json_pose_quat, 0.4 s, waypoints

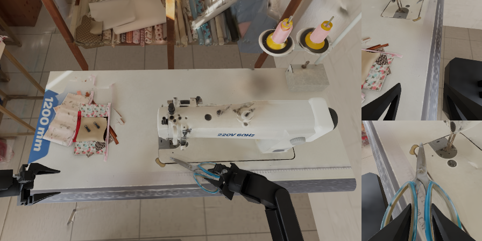R 554 -323 56, 34 70 -63, 90 -44 -1, 28. L 528 156 118, 15 -77 -62, -98 -19 0, 61. Base. Camera 424 -201 827, 40 -3 -92, -2 -100 3
{"right": {"position": [0.554, -0.323, 0.056], "rotation": [0.230, -0.767, -0.477, -0.362], "gripper": 0.028}, "left": {"position": [0.528, 0.156, 0.118], "rotation": [0.276, 0.694, -0.573, 0.337], "gripper": 0.061}, "base": [0.000, 0.000, 0.000]}

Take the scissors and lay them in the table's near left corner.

{"right": {"position": [0.554, -0.264, 0.059], "rotation": [0.243, -0.749, -0.506, -0.353], "gripper": 0.018}, "left": {"position": [0.527, 0.142, 0.113], "rotation": [0.275, 0.684, -0.594, 0.322], "gripper": 0.062}}
